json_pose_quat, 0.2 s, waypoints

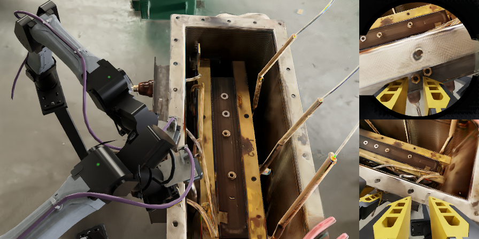R 226 -268 915, 51 -4 -86, -6 -100 1, 28. L 240 -126 835, 38 -31 -87, -63 -78 0, 24. Camera 127 -543 1702, 19 47 -86, 93 -38 0
{"right": {"position": [0.226, -0.268, 0.915], "rotation": [0.013, 0.964, -0.030, 0.264], "gripper": 0.028}, "left": {"position": [0.240, -0.126, 0.835], "rotation": [0.085, 0.912, -0.320, 0.241], "gripper": 0.024}}

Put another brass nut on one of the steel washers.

{"right": {"gripper": 0.027}, "left": {"position": [0.239, -0.125, 0.830], "rotation": [0.083, 0.913, -0.320, 0.239]}}
